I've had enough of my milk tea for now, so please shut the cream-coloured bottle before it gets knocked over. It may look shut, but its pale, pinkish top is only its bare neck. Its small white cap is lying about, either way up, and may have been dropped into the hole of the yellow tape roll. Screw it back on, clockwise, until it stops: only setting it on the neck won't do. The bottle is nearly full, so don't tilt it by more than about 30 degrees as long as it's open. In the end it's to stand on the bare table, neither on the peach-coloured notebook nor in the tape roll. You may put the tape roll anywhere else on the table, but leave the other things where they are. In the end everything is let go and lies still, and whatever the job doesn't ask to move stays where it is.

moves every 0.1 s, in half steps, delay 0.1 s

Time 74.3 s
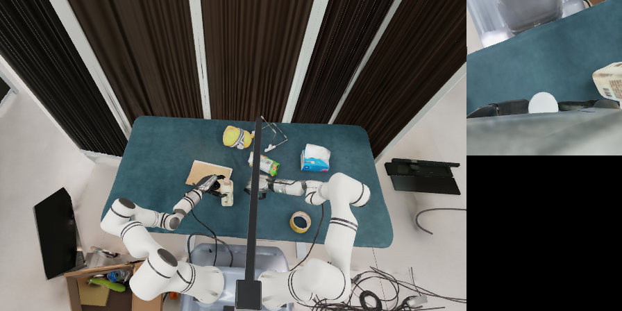C557 R527777373488594469408501539027e588675330 L495778379593535490510501599054e412705323

R457440522504470500500 L515514485
R459444520504470500500 L504516498
R459448518504472500500 L502516502
R474468509502482500500 L502508502
R478476507502486500500 L502504502
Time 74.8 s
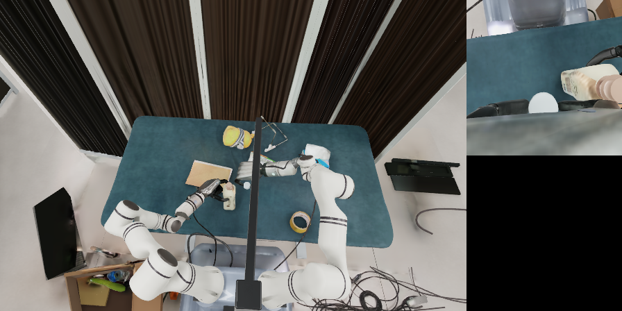C557 R517763379495595469402500519027e576671332 L498783376593535487514501599054e414709323

R480478507500486498500 L500502502
R478474507500486500500 L500502500
R482480503500488500500 L500500502
R488486503500490500500 L500500502
R488488503500492500500 L500502502
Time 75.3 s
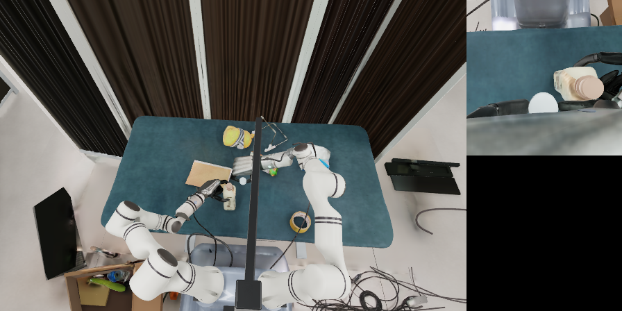C557 R513757381498595469400501509027e571672333 L498784376593535487514501599054e414710323

R492490500500494500500
R492492500500494500500
R492492500500494500500 L500504500
R492492500
R492492498500494500500 L498504500
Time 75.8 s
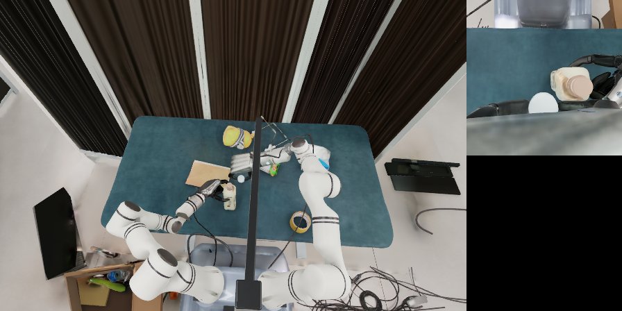C557 R511754382500595469400501504027e568674334 L498784376593534487514500599054e415710323

R496496498 L498504498
hold
hold
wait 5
R474508491500496500500
R451512485500492500500
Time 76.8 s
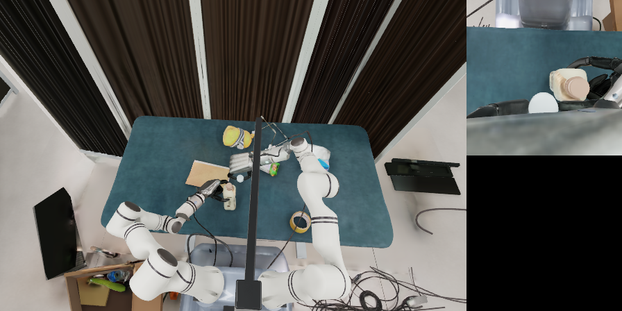C557 R509754382501595469400501502027e567676334 L498784376593534487513500599054e415710323

R451508485500492500500
R464512492500494502500
R470516494
R471518490500496500500
R480510495
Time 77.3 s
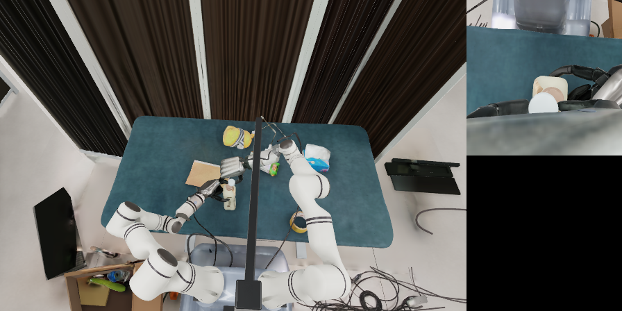C557 R500757378502595469400501496027e562679335 L498784376593534487514500599054e415710323

R490510499
R498514502
R498516502
R500512502
R500512502
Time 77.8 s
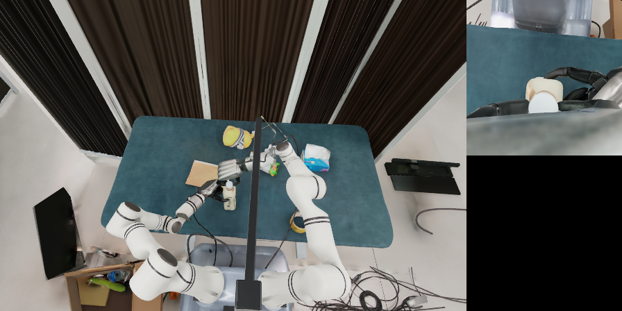C557 R498761378503595469400501495027e560681335 L498784376593535487514500599054e415711323

R500514502
R502514502
R502508502
R502506502
R502506502
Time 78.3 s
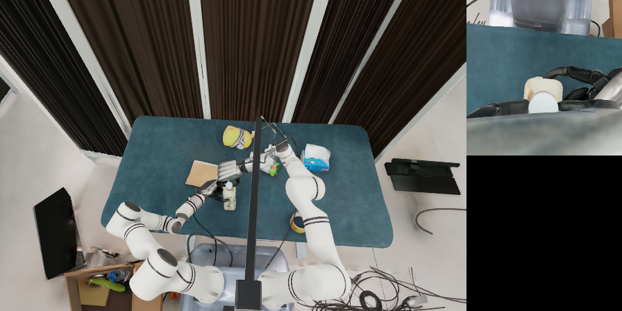C557 R498762378502595469400501495027e560683335 L498784376593535487513500599054e415711323

R502506502
R502506502
R504506502
R504506502
R504506502
R504504502
R504504502
R504506502
R504506502
R504504502
R504504502500518500500
R504506502500534498500
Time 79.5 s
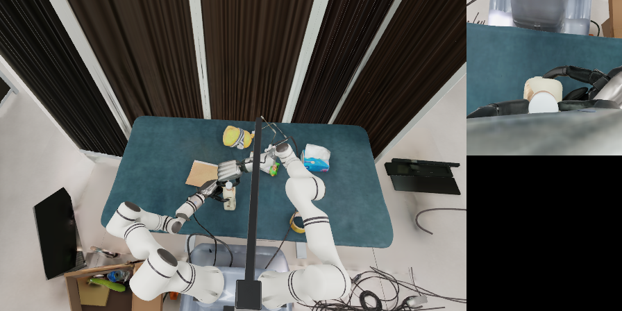C557 R498762378501595469400500497027e561682335 L498784376593535487513500599054e415711323

R504504500500544496500
R506504500500544498500
R506504500498544498500
R506506500498544498500
R506504504498544498500
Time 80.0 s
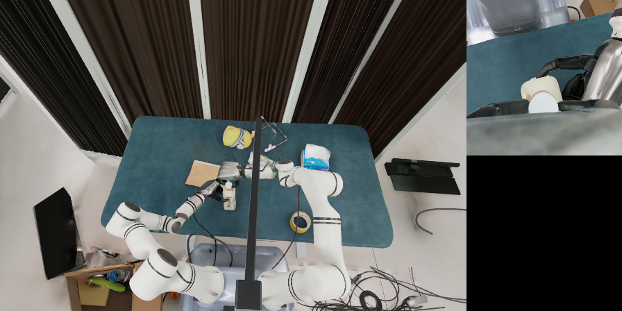C557 R498762378490596472405499531027e568668332 L497784376593535487513500599054e415710323

R510504497494530498500
R508502492488526503500 L504500498
R508502500498520500500
R506502500496532500500e419450486
R504502500498540498500
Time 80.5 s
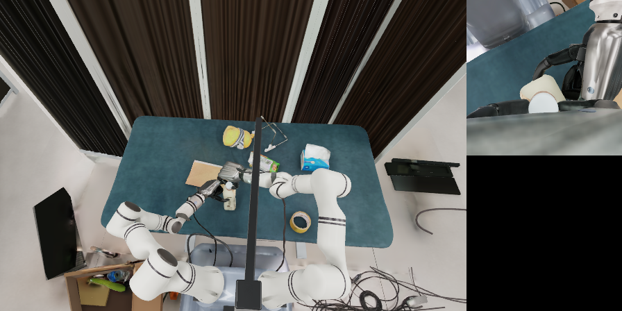C557 R499763378484595474415500553027e571666331 L498784376593535487514500599054e415711323

R504502500500542498500
R502500500500542500500
R502500500500542500500
R502500500502540498500
R502500498502540498500
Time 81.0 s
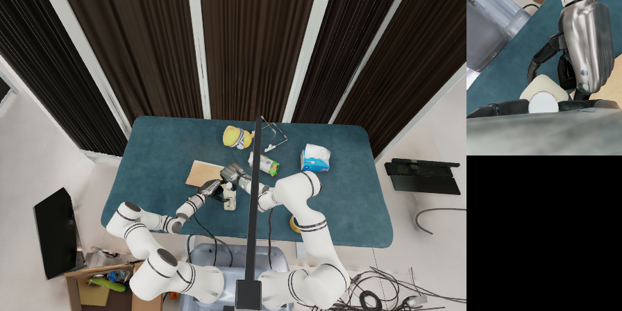C557 R499763378475595480441501581027e546658323 L498784376593534487514500599054e415711323

R502498498500542498500
R502498498500542498500
R500500500502540498500
R498500500502540500500
R500498498500540500500
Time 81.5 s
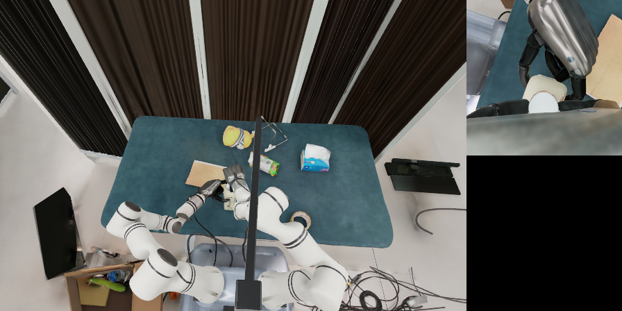C557 R500763378470595491474501597027e525658310 L498784376593534487514500599054e415711323

R500498498500542500500
R500498498500544502500
R498498500500544504500 L496500502
R498498500502544504500 L496500502
R498498500502528504538 L496500502
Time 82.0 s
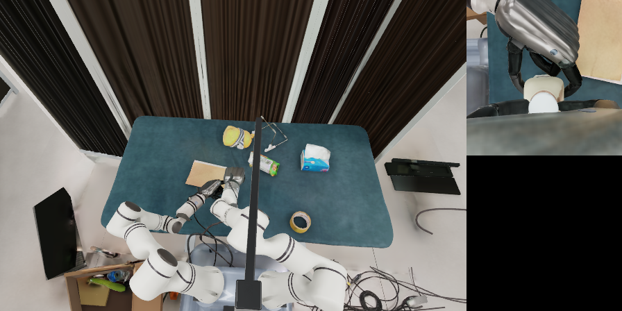C557 R500763377470595502510501600027e514663300 L498784376593534487514500599054e415711323

R498498498500510502538 L496500502
R500500500500502500522
R500500500500500500506
hold
hold
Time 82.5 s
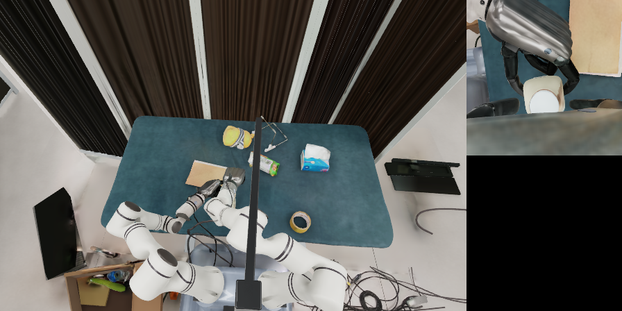C557 R500763377470595505518501598053e513665301 L498784376593534487514501599054e415710323

hold
R500500500500484500500
R500500500500468500500
R502498498500460498500
R502498496500458496500
R504500496500456494500e532476532
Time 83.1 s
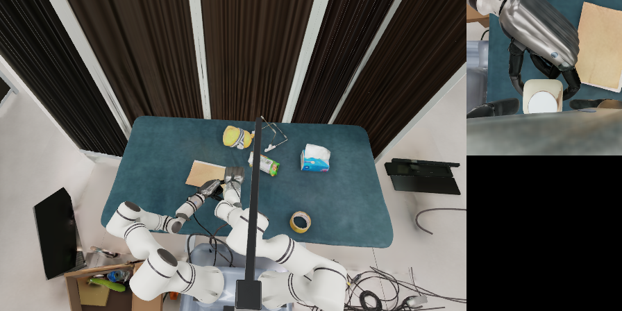C557 R499763378467594499498500600053e515662300 L498784376593535487514500599054e415710323

R504502498500456494500e555472561
R504502502500458496500
R502500502500460498500
R502498502500462500500
R502498502500462502500
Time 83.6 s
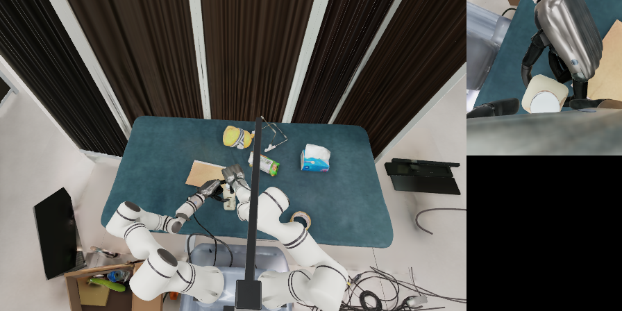C557 R499763377473595487461501592053e528658312 L498784376593535487514500599054e415710323

R502500502500462502500
R504500502500462500500
R502498502500460500500
R500496504500460502500
R502498506500462500500
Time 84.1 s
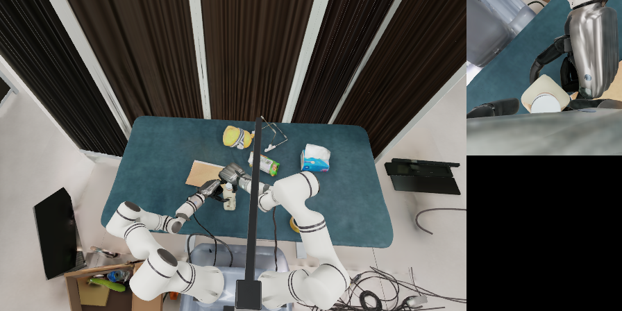C557 R499763377479595478431501572053e549658325 L498784376593535487514500599054e415710323

R504500506500462500500
R504500506500462500500
R506500506502464500500
R511500509504478498500
R509502510506472496500
